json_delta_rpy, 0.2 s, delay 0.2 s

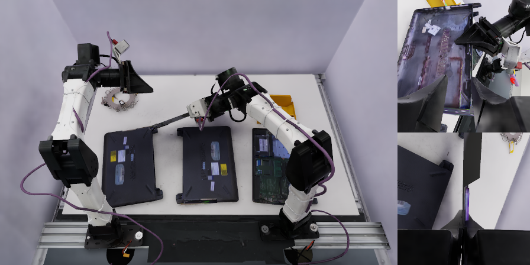R 380 -22 219, 19 73 -66, 77 31 56, 2. L 405 153 326, 22 -94 -27, -59 -34 73, 36. Camera -165 -11 950, 53 0 -85, -4 -100 -3

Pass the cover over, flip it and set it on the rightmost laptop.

{"right": {"position": {"x": -11.2, "y": -36.0, "z": 17.2}, "rotation": {"roll": 2.2, "pitch": 7.6, "yaw": -8.6}, "grip": 0.00}, "left": {"position": {"x": -0.5, "y": -0.3, "z": -0.2}, "rotation": {"roll": 0.1, "pitch": 0.0, "yaw": 0.1}}}
